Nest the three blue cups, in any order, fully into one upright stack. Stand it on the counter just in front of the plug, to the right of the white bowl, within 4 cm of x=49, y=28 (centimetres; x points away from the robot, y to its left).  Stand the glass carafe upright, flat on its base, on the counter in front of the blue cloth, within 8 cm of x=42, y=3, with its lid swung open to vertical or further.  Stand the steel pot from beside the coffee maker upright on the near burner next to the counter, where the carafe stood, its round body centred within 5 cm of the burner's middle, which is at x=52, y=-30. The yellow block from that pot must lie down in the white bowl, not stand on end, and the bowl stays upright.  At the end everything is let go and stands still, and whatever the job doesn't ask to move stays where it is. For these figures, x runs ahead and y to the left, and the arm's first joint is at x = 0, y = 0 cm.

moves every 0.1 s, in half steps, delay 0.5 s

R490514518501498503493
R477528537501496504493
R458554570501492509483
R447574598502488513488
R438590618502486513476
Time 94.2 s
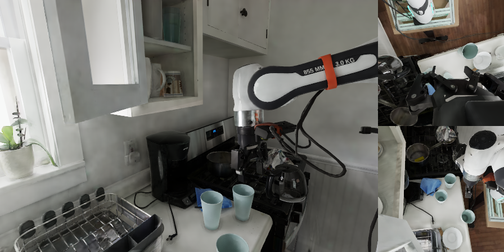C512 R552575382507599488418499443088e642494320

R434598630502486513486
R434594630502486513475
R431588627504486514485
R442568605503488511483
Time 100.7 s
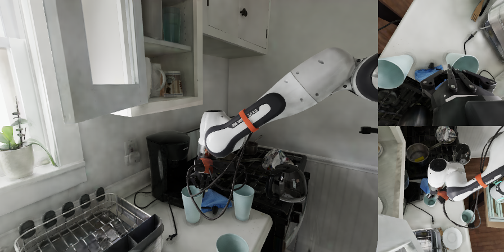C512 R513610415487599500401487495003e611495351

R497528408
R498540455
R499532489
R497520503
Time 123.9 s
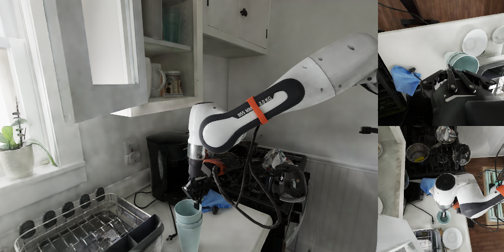C512 R508602386494599490425488435003e613493344

R506502500
R506500500502500501524
R506500500500500500524
R506500502500500500521
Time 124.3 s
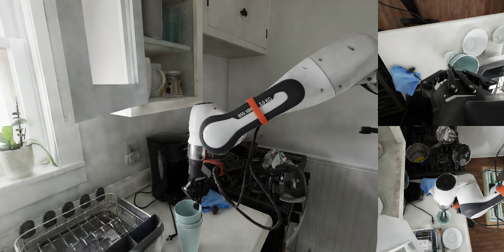C512 R508603387493599490426488434003e613493344

R504500501500500500512
R499500502
hold
hold
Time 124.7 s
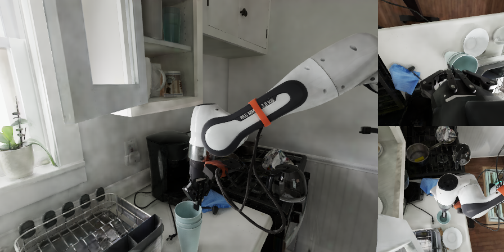C512 R508603387492599492427488433015e614493344

hold
hold
hold
hold
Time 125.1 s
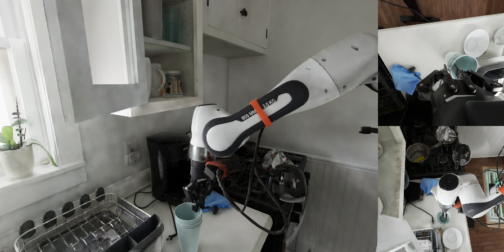C512 R509603387492599492427488433027e615493343

hold
R501468504500500500506
R504440506500500500506
R540420526495522496510
R579412543490544492506
R618432564485570489507
R639452571481586487500
R649474570479594487500
R654488563477598488500
R651492558476600490500
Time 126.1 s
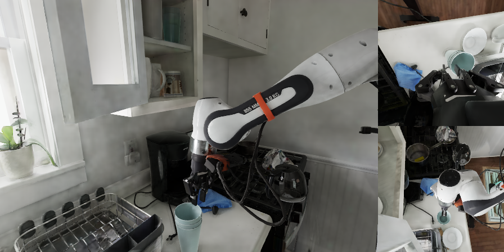C512 R512595390491599493422488438039e619492341

R649490558476602490500
R646488556476602490507
R641486557478602491507
R639486558477600492507
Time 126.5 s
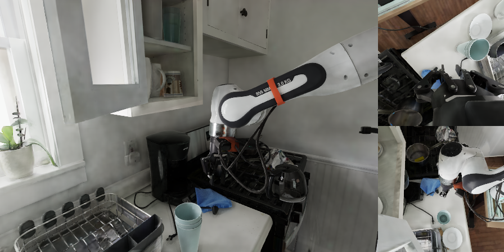C512 R533589405493599490403491479042e627491337

R639486558477600492500
R640486561475600492500
R637486564476602490500
R635488570478592491500
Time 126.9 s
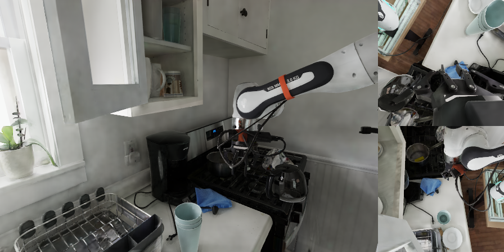C512 R557587418492599486405497530049e631491335

R633492575480582491500
R608500567483556494500
R587508556485534495500
R546508534487516496500
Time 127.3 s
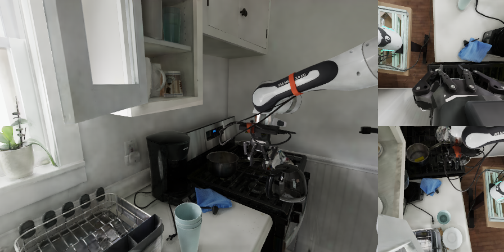C512 R580586430488598483432504573051e633491334

R517504518489508496500
R502500507491504497500
R497496503491502497500
R498494499491502497500
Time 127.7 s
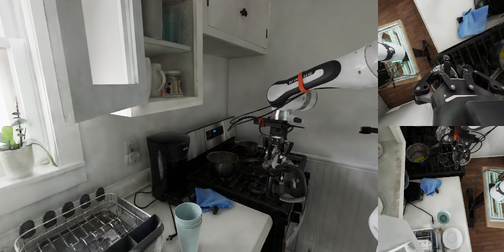C512 R599585440484597483459509591051e634491337

R498494499492502497500
R497498501494502498500
hold
hold
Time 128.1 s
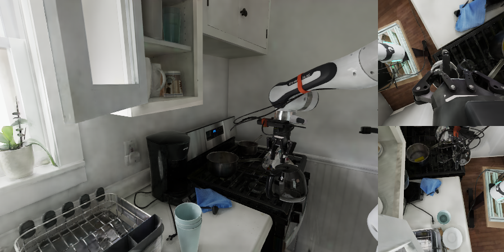C512 R601587442484597482461510592051e633491340

hold
hold
hold
hold
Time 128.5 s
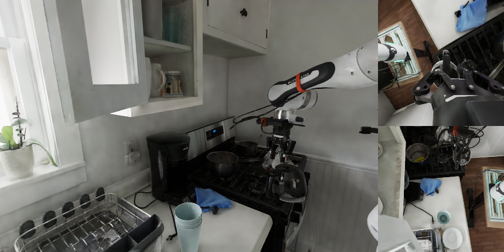C512 R601586442485597480462513592051e632491341

hold
R498526493500502500500
R496552486
R490594478
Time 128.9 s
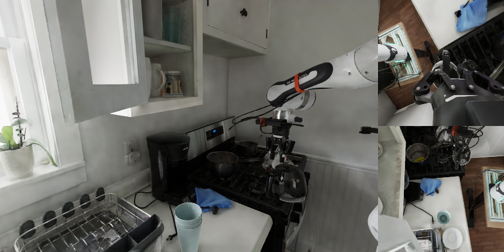C512 R601586442485597479462514592051e632491342

R487628475502504501500
R485622476504504501500
R484604478504504501500
R485564487505504504460
R487532494507504504460
R490514499506504506460
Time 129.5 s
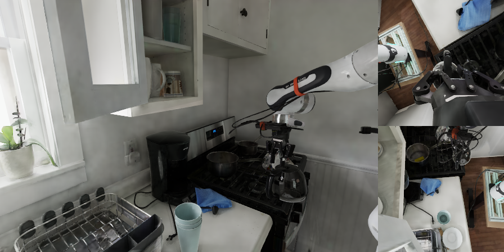C512 R601595440486596477463516591051e631492344

R492508499506504506463
R492508499504504506473
R492508497504504506475
R493508496504504506475
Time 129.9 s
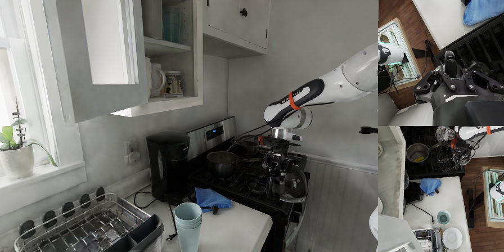C512 R600607438487596477463517591038e630492346

R496506494503504503475
R497506495
R497506495
R499506496
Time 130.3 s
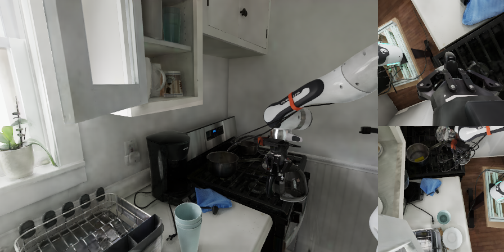C512 R599607438486597478464516592026e630492346

R499506496
R502480482499498502490
R504454468499494502490
R492438434497466503490
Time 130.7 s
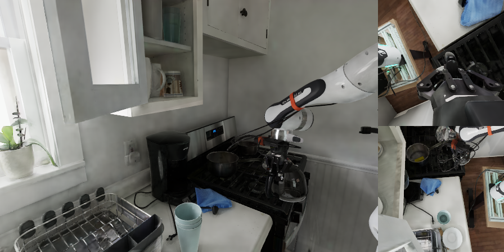C512 R599607438485597480465514593026e631492345

R482424408496438507490
R476430400495414509490
R478444400497404509490
R487458411497398508490
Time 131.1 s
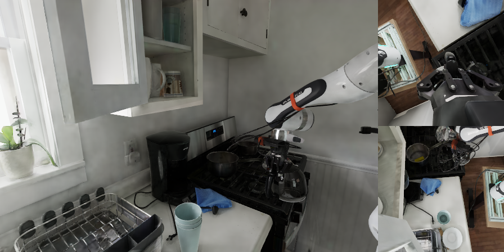C512 R599607437484597480465514593026e631491343

R495468420497396508490
R499470432496394507490
R502472442496394507490
R505472453496394505490
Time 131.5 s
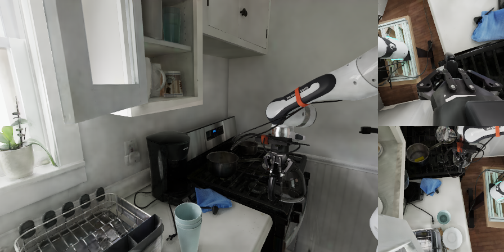C512 R594600424487595472435513575026e634491336

R509472461498394506490
R508472471498394506490
R508474477499394504490
R506476487499394504490
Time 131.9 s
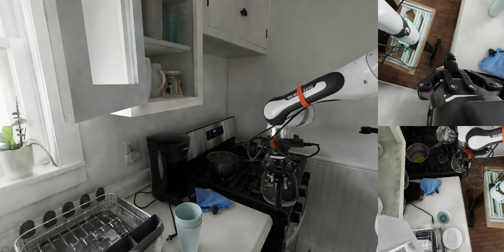C512 R591600412497594466406509533026e636491332

R504476493499394502490
R499478502499394502490
R494480511500394500490
R486482518502394501490
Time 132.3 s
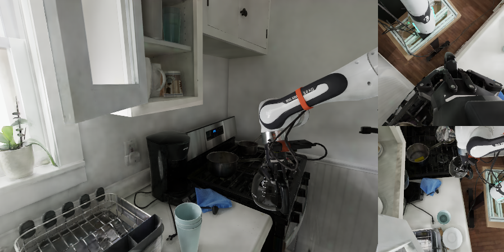C512 R590600406510594467402504481026e637492332

R476484528504394501490
R465488535503394503490
R457490541505394504490
R447492546506396502490
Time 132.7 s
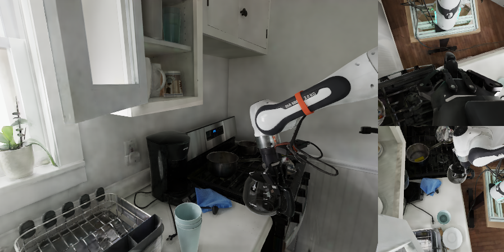C512 R589601404523594474425500434026e638492332

R440494548506398502490
R446498543504416499490
R453502539504432499490
R470496534505456497490
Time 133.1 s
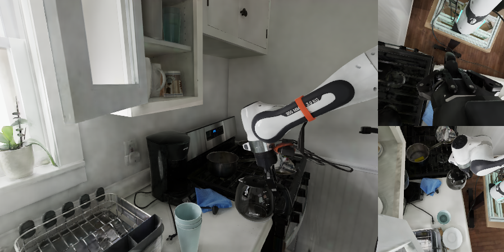C512 R583603406530595488468498405026e638492333

R483488532505474497490
R492480531505486497490
R494476530505490497490
R494474530505492497490
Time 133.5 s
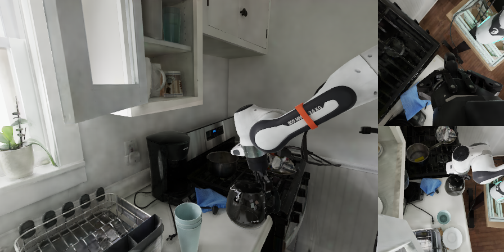C512 R575606409530595502511498401026e637491334

R494474530507492498490
R494476525504494499490
R494482517
R497488509
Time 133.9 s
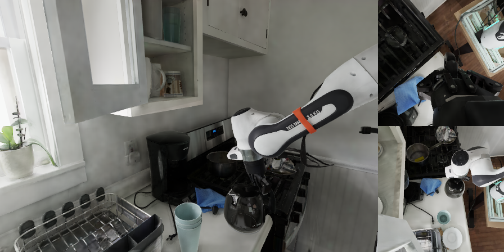C512 R574607410530595503518498402026e635491335

R501494503
hold
R504500495
R504500495
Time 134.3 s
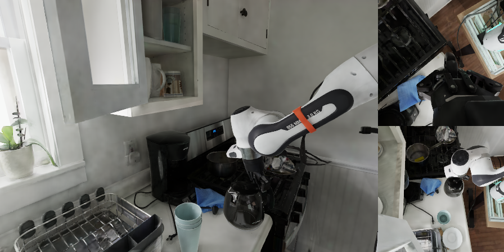C512 R573605413530595507522500402026e635491335

R503500497
hold
hold
hold
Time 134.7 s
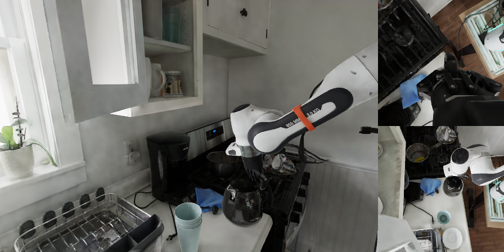C512 R573604414530595507522501402026e636491335

hold
R500520500
R500538500
R500552500
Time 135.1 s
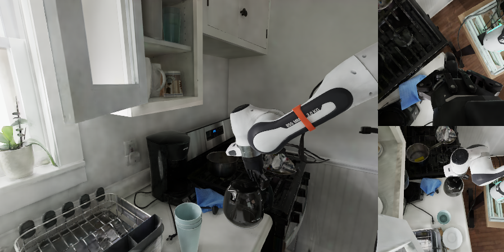C512 R573604413531595507522500402026e635491336

R497560501
R497556501
R497548501505502504490
R498534499505502504490
R498522499504502506490
R498514499504502506522
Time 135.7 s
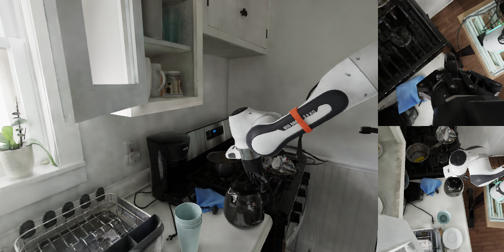C512 R573608413532595505522498403026e633491338

R499512497504502506522
R499512497504502506522
R501512498504502506514
R504512495
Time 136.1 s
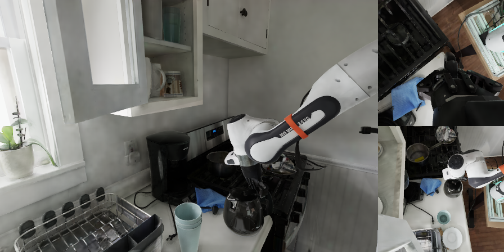C512 R573613414533594505522497403026e630491340

R506510494
R506508496
R505504497
R504500499
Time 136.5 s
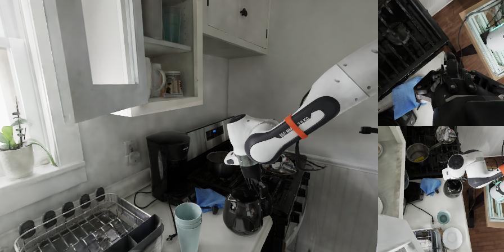C512 R572613414532595506522499402048e630491340

hold
hold
hold
R500484500502500488500
